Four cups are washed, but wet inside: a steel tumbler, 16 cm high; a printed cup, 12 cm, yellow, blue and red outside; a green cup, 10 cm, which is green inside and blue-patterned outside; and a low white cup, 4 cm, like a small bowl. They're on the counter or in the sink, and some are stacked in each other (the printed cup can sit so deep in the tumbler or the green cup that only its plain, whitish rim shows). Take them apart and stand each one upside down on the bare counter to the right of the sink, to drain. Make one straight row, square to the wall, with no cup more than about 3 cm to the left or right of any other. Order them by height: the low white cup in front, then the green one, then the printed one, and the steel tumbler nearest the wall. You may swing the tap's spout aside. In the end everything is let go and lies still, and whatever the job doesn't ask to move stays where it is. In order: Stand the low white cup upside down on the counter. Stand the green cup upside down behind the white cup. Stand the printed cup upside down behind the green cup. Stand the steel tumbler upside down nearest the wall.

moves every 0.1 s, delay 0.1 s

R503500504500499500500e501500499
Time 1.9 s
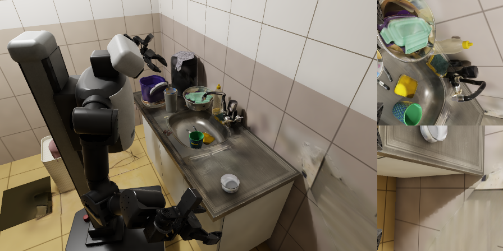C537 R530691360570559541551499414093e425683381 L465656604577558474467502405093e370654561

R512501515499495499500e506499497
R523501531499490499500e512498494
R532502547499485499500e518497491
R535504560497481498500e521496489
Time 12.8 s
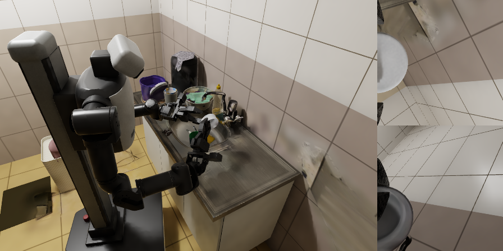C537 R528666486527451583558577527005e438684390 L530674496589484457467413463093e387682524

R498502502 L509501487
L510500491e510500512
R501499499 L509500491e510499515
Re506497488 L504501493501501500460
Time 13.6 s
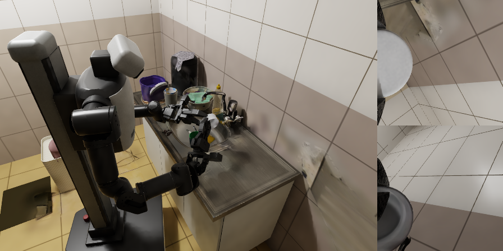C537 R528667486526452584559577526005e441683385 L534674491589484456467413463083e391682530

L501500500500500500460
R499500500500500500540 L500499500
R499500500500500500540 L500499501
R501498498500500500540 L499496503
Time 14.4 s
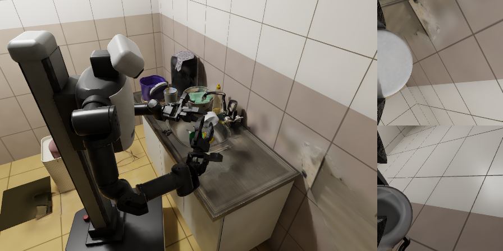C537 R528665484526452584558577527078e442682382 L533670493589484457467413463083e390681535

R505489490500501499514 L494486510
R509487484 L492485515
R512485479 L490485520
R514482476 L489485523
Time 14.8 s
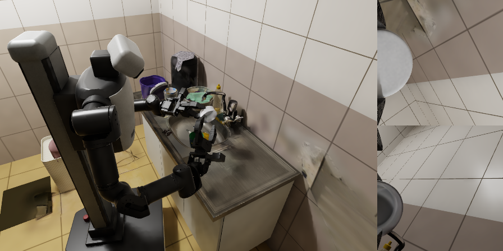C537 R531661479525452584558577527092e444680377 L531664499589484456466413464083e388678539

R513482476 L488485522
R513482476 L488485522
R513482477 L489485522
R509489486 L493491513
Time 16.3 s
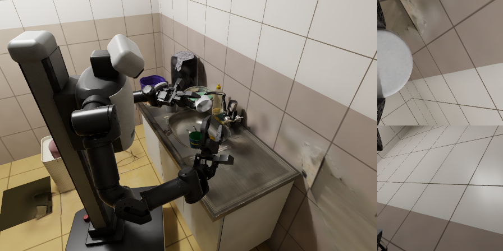C537 R536653468526452584559577526092e447677371 L525658508589485456467413463083e384674545

L504535459509506508490e513511489
L503550440513510512490e521515484
L500560428518512514490e528517480
L496565423522514514490e534518476
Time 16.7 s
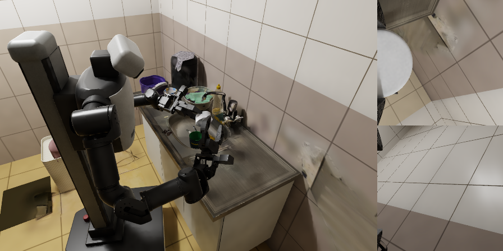C537 R536653468526452584559577526092e447677371 L526679487583511445476418448083e391678540

L491567423527515513490e539517474
L490565432531515510490e542514473
L490557444534514507490e544511472
L492547460536512504490e543507472
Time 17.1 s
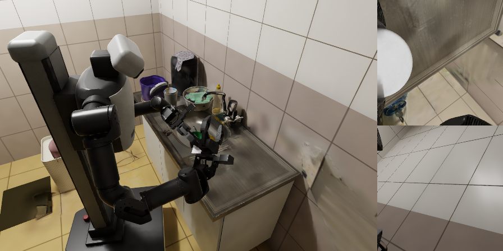C537 R536653468526452584559577526092e447677371 L522709462566551446477445420083e406684531

L497533474535511500490e541503474
L503521487532509497490e537500477
L507509495528507495490e531499481
L507502498521505495490e523498485
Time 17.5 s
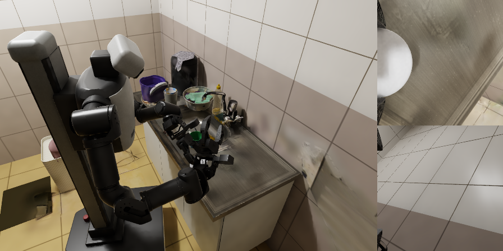C537 R536653468526452584559577526092e447677371 L522721458562572469466489407083e420685522

L505498497512503496490e514498491
L502498498505501499490e507499496
L501499498
L502498499
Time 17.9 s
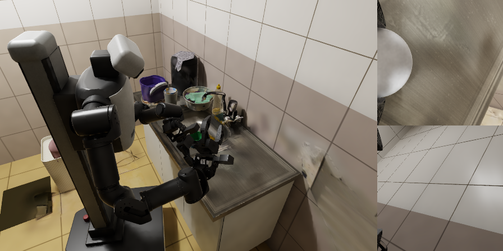C537 R536653468526452584559577526092e447677371 L523720458563574475464500407083e424684519

L502499500
L502499499
L502499499
hold
hold
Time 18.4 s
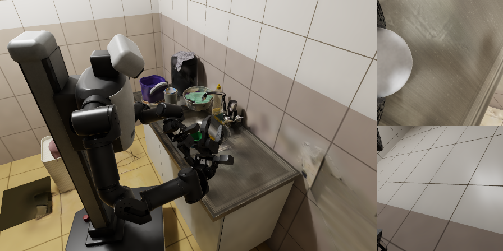C537 R536653468526452584559577526092e447677371 L524720458563574476464500407083e425684520

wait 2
L500506500
L500512500
L498516501e502497519
L497512501e504496520
L499508504
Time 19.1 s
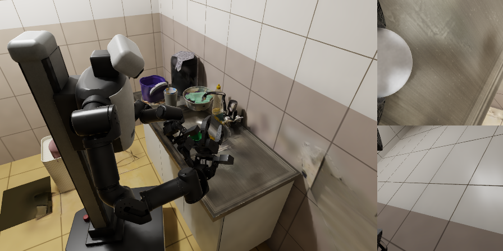C537 R536653468526452584559577526092e447677371 L524724457563574475464499407083e425684523

L500506502
L500506501
L499504501500500500514
L499503501500500500510e502498508
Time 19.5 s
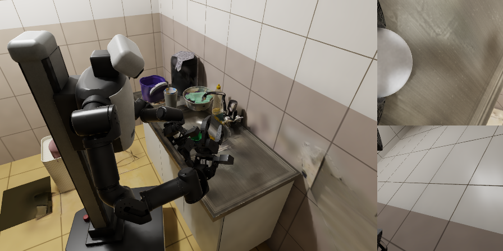C537 R536653468526452584559577526092e447677371 L524725457564573475464500407083e426683526

L498503501500501500509e502498507
L499502502501501500505
L499501502
hold
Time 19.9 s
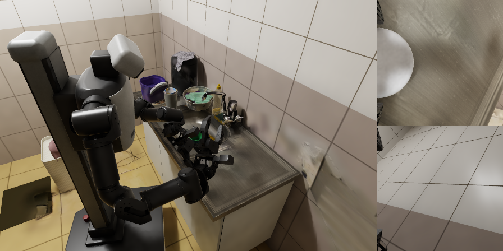C537 R536653468526452584559577526092e447677371 L524726458563573475464500407093e426683527

hold
hold
L497484501
L495468502
L498453501
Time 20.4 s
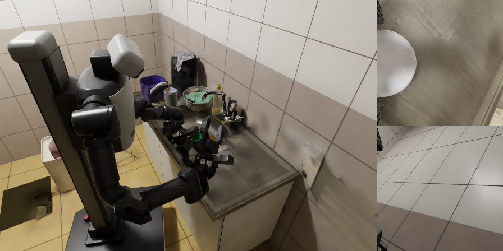C537 R536653468526452584559577526092e447677371 L522721458563574475463500407093e427683525

L498450502e515498488
L500448501e519496484
L502449504
L501448501
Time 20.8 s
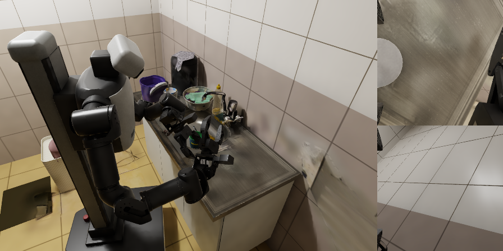C537 R536653468526452584559577526092e447677371 L520701459563574476463501407093e435680523

L501450501e556461571
L502474506e543466567
L501493508505501498500e519481533
L498501501
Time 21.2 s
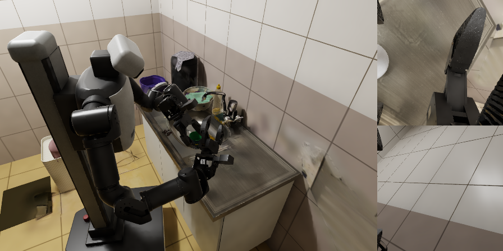C537 R536653468526452584559577526092e447677371 L520688459563573475463500407093e446674533

hold
hold
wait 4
L501507508500497501500e496501505
L502528529500492504500e483503519
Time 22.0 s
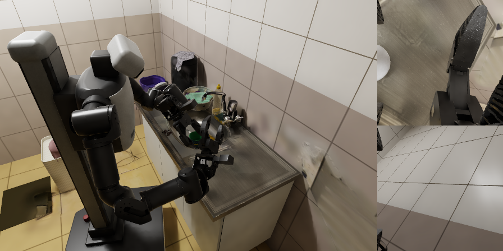C537 R536653468526452584559577526092e447677371 L520689460564573476465500406093e443673537

L499553557502486508500e466503535
L495569584504481509500e453499548
L490571597506481506500e445492553
L484564602508484504500e444483553
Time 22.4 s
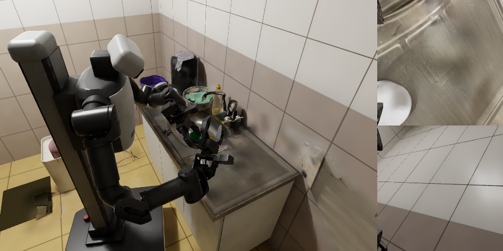C537 R536653468526452584559577526092e447677371 L519712489561579493487501401093e430671551

L481549593509489502500e452477546
L484532576508493500500e463476536
L488517546505497499500e477483522
L493507519e490493509
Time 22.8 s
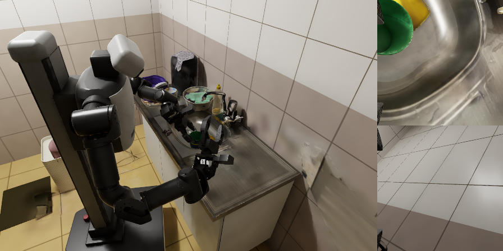C537 R536653468526452584559577526092e447677371 L514726519561579508499512401093e415665565

L497503503
hold
hold
hold
L502506500500500501460
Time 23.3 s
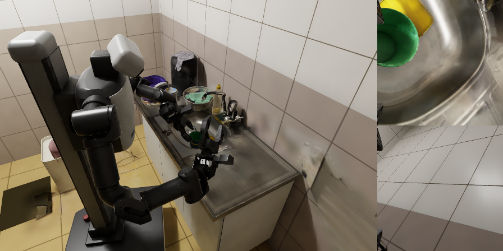C537 R536653468526452584559577526092e447677371 L513727520561579508498512401093e413664566

L503512500500500501460
L503512500500500500460
L503512499500500500462
L504514499500500501478
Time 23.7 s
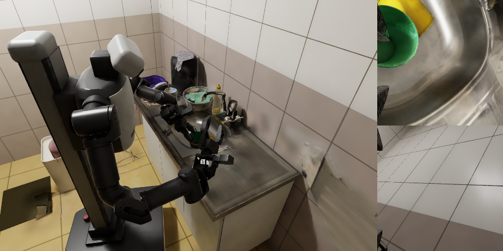C537 R536653468526452584559577526092e447677371 L515731521561579509499512401047e413665565

L505514499500500501487
L506512500
L506513500
L505513500
